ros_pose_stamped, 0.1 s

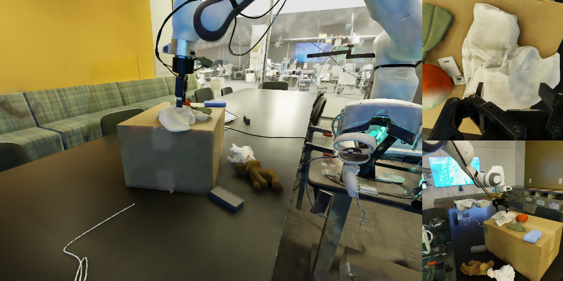R 653 295 329, 9 4 -99, -51 86 -1, 85. Camera 185 887 483, 46 -81 -37, -87 -50 0
pose: {position: {x: 0.6528, y: 0.2955, z: 0.3286}, orientation: {x: -0.263, y: 0.964, z: 0.009, w: 0.050}}
gripper: {position: 0.0848}

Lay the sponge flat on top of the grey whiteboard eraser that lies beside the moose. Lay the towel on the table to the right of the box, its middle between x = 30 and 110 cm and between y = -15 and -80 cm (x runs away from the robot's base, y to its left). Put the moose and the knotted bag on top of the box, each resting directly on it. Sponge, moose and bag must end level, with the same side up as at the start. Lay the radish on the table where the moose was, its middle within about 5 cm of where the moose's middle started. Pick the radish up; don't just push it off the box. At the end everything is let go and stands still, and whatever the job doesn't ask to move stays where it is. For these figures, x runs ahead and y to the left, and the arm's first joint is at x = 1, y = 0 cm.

pose: {position: {x: 0.6549, y: 0.2967, z: 0.3162}, orientation: {x: -0.257, y: 0.965, z: 0.009, w: 0.051}}
gripper: {position: 0.0808}
